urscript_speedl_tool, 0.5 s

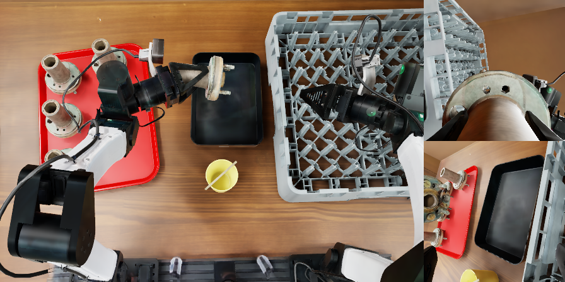R 221 682 314, -71 50 50, 67 69 26, 95. L -22 676 359, 91 7 40, 13 -98 -14, 46. Camera 909, 0 95 30, 100 0 0

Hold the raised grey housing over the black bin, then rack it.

speedl(in_tool([-0.051, -0.060, 0.084, 0.54, -0.08, 0.43]), a=5) # right
rq_move(0) # right
speedl(in_tool([-0.009, 0.001, 0.014, -0.07, -0.03, -0.07]), a=5) # left
rq_move(255) # left
